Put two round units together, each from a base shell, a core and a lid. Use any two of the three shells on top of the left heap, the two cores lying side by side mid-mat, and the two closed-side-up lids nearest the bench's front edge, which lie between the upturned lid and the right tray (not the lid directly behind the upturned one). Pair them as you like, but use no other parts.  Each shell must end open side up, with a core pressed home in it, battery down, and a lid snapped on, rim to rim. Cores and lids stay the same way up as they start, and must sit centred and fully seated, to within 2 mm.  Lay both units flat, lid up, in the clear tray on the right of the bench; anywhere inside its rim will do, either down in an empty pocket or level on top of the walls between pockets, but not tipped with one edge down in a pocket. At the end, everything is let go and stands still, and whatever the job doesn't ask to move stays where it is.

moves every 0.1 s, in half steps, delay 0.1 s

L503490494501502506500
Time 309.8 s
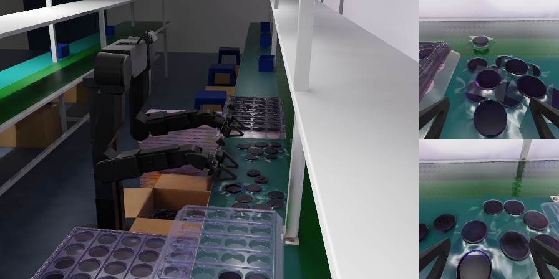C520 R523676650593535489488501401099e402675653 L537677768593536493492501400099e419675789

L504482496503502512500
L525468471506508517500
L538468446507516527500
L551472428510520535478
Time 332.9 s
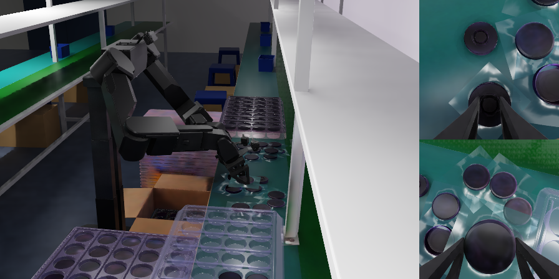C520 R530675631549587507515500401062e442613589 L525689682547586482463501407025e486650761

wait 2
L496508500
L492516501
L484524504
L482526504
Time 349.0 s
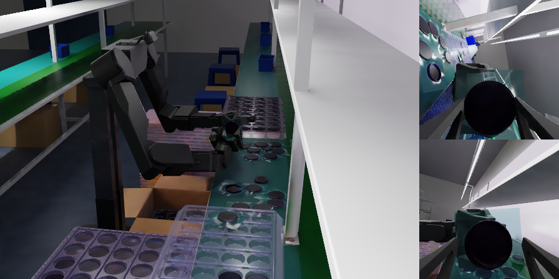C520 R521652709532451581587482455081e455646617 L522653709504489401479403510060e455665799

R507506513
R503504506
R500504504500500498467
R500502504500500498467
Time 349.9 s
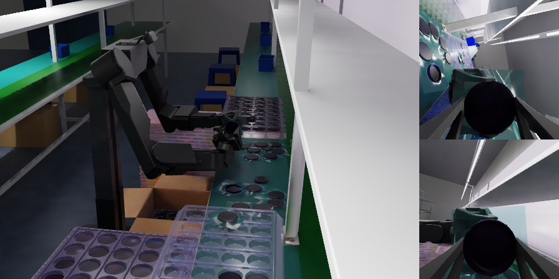C520 R522652712532451581587482455060e457646620 L523653709505489401479403510060e455665799

L498500498500502500516
L500500498500500502512
hold
hold
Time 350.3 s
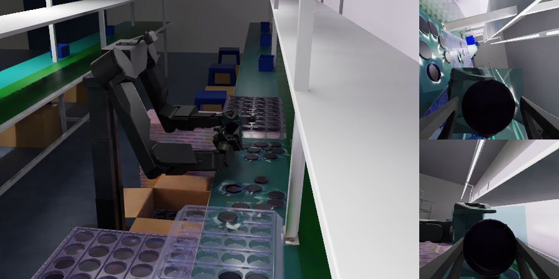C520 R522653712532451581587482455060e456646620 L522653709504488401480403511075e455665799

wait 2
R490500485
R482500468
R481512450490510517490
R483528435478520535490
R479534438475528547490 L501502508508498497500
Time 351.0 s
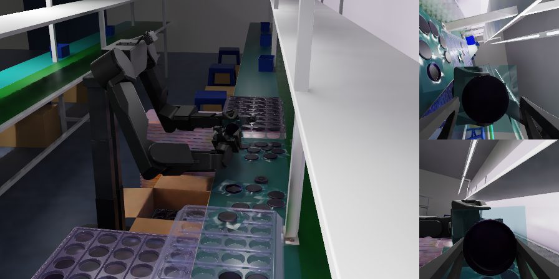C520 R522655706540460582586486451060e453645615 L522653709504489401480403511075e455665799

R488532449472534553490 L502504518515496494500
R484524465474532553490 L504508534537494486500
R489522471474532555490 L507510544550492481500
R489520475472530555490 L503498548560494475500
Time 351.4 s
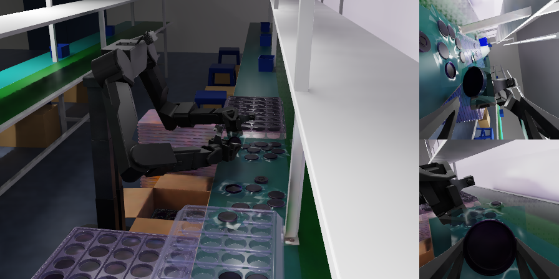C520 R524666695570504571571505429060e441643606 L524656714509506401477403492075e456662805

R491520477472532553490 L503498546569494472500
R494522479472532553490 L499494542571494470500
R497524486474532553490 L498492538569494472500
R506520501475530551490 L494494535570496474500
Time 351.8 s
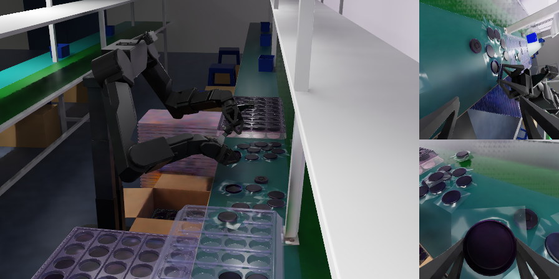C520 R523677685573554541543510410060e442643606 L527659725522553418467425443075e463651817

R507528507473528551490 L496498537571496472500e560442514
R506548503474524543490 L496500541570496474500e563440503
R510566497476522537490 L494504539566496479500
R503576490484514522490 L501506546560496479500
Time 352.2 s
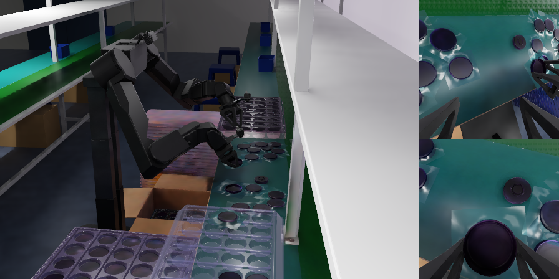C520 R523684685554583514520504402060e455644616 L528660735539582457464471412075e475639820

R506568495494502505490 L503508548549498485500
R495556490 L503514548527500493500
R485554494499504508490 L505512546508500497500e494464537
R488532501500502504514 L504506534e493474527
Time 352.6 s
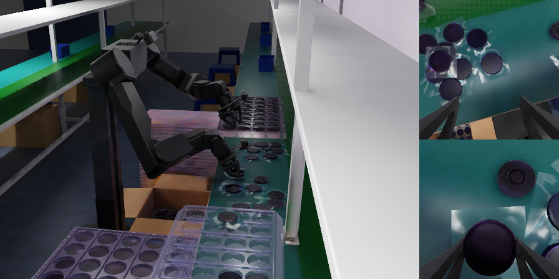C520 R525694683551586508516499401060e458646620 L529662744547586480464498407075e482629822

R490518503502500504514 L502500518
R490512499500500504511 L502496496
R492512497 L502496496
R492512499 L502496496
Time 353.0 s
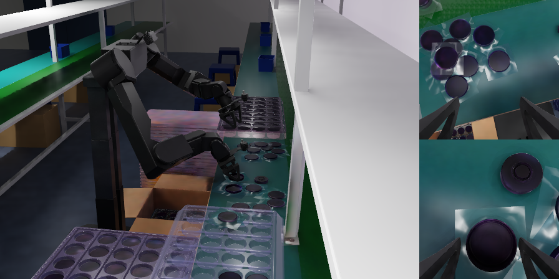C520 R525696684550586508516500401073e457647621 L529663748547587482465499406075e481627825

R492512497 L502496496
R492510499 L502498496
R494490499
R498470498
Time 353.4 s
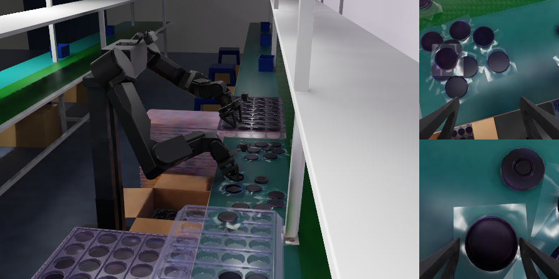C520 R524697684549587508516500401073e457647621 L529663747547586482465499406075e481627825

R502432500
R508398503501498494500
R534386496501496490500 Le510482501
R542398494501496492500 Le512480503
